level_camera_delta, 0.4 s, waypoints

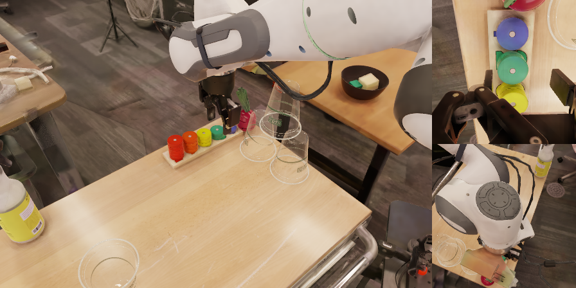R 7 565 659, 1 100 1, 57 0 -82, 66. Camera 620, 0 69 72, 100 0 0

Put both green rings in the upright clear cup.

R496527507499499501501
